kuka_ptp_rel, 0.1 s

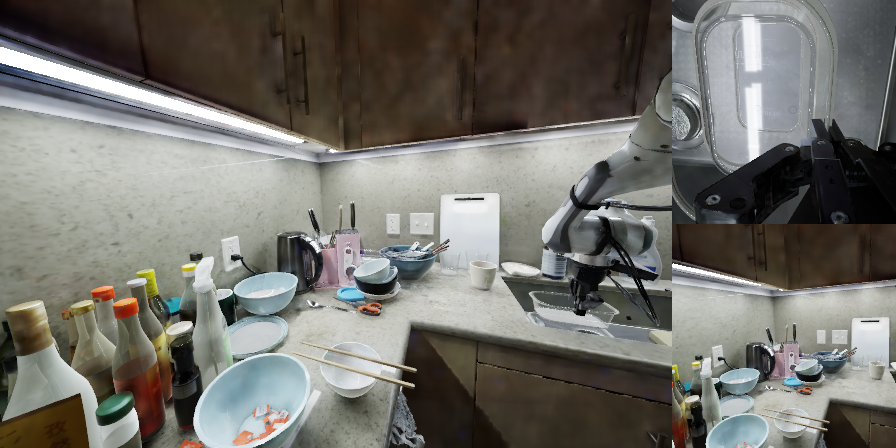R joints -47 37 -11 -108 14 150 -96, 346 -568 169, 6 -11 -99, -49 86 -13, 5. Camera 261 405 571, 79 -59 -15, -60 -80 -5

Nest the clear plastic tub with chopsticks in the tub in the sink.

PTP_REL {A1 -0.11, A2 0.41, A3 0.11, A4 0.35, A5 -0.07, A6 -0.20, A7 -0.17}
GRIP(0.1)
